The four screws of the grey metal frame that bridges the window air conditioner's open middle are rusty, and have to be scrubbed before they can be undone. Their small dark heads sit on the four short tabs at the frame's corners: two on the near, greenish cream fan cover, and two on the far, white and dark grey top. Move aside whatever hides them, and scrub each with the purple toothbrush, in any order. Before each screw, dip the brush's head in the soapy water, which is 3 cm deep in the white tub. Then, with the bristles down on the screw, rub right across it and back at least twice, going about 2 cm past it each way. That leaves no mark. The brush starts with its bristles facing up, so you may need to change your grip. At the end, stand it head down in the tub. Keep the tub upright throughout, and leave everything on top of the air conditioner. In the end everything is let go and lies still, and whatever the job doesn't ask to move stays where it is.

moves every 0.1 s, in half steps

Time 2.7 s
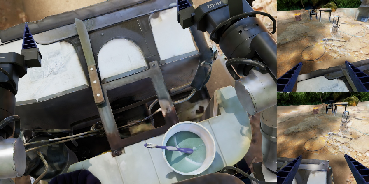C574 R532693369461524589592501540104e577717264 L432693343493523597600498508103e445720229

R504510472486502498460 L511514497486498498460
R508522446472506496460 L524530494472496496460
R509514438469506498460e523480531 L536526495471498494460e469474543
R505514437469506498464e533474538 L536528497469498494478e457466542
R507516438471506494476 L530532496467498499491
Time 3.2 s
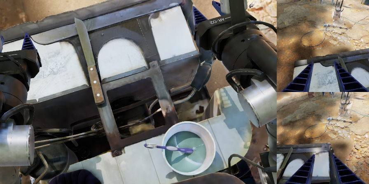C574 R535699355467548581594510533039e582712271 L438701341491548588599496512049e440714239

R503516435470504496491 L532530496469498498500
R505516435469504498500e581440551 L532532496470496496500e481464547
R509516438469506498500e643398562 L533532494468496495500e475458545
R517524436468506489500e626384553 L529532493469498498500
R513522437469504492500 L532532496472498496500
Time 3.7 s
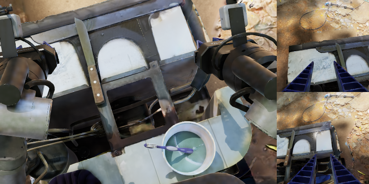C574 R537705337472572564596517524034e600694283 L446710339491570570598496517049e438705251

R511522439471504494500 L535536495472498495500e491464535
R511522439468506495500e540426521 L535536495472498495500e454444531
R512520439469506494500e531434517 L526536495473496499500
R512520441471506494500 L528536495473496501500
R511522439468506495500 L533538492473498499500e492454531
